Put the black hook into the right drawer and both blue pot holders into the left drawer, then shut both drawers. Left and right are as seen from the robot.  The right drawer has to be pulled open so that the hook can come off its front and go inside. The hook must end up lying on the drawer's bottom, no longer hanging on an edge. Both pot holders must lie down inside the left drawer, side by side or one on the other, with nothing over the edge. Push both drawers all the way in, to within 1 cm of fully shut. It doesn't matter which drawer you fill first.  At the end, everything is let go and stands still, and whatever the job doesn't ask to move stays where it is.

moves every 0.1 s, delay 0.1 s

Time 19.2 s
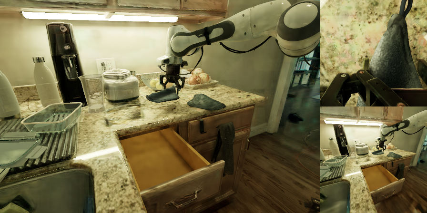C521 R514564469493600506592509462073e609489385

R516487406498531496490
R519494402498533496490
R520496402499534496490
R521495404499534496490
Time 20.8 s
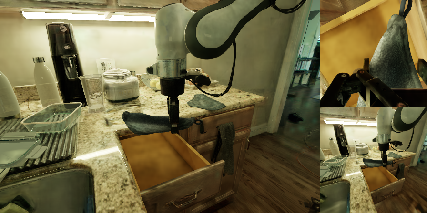C521 R508565367503600498493498400073e614449350

R512520497502506500490
R510512503502504500490
R507504503503503499490
R505498501503502499490
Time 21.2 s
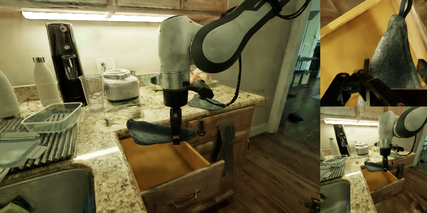C521 R510571364502600497487497401073e613450350

R504496500503502500490
R504496500503501500490
R505496501503501500490
R505496500
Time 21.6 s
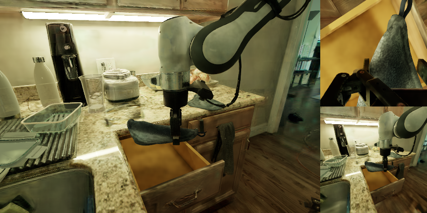C521 R510572364502600498486498401073e613450350

R505496500
R504497500
R503498500
hold
